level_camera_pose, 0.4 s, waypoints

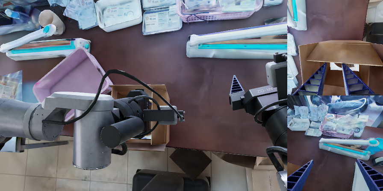R 138 556 132, -15 61 78, 98 -1 20, 103. L -141 623 54, 18 97 18, -2 18 -98, 37. Camera 900, -24 96 15, 97 25 0
R534639283485561578598499520103 L465656263518597518498518402037

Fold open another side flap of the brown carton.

L465657263517597517498518402036
